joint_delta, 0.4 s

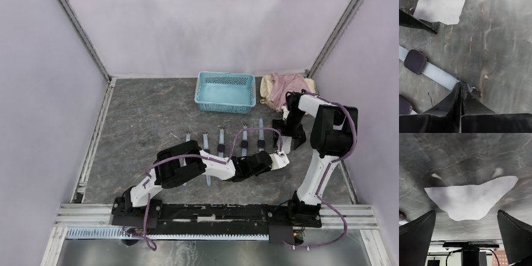R joints -3 122 83 -62 1 3, 315 -322 13, -18 2 -98, -10 -99 0, 86. L joints -72 128 76 18 -15 11, 221 -216 24, 49 -69 -53, -87 -39 -29, 3. Camera -128 25 869, 50 6 -87, 6 -100 -3

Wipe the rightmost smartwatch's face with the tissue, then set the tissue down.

R499505488514496498489 L501504482502500501501
